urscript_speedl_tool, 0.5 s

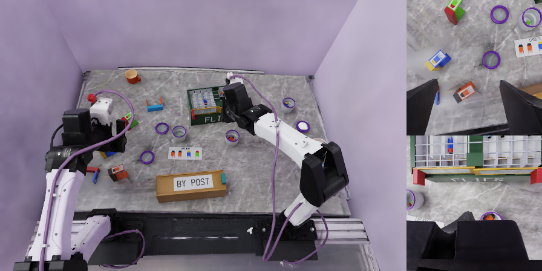R 104 789 562, -18 66 73, 98 8 17, 0. L -281 729 415, 13 65 75, 99 -1 -16, 85. Camera 965, 2 86 51, 100 -2 0

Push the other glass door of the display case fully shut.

speedl(in_tool([0.042, 0.072, 0.077, 0.01, 0.00, -0.01]), a=5) # right
rq_move(255) # right
speedl(in_tool([0.000, 0.000, 0.000, 0.00, 0.00, 0.00]), a=5) # left
rq_move(11) # left
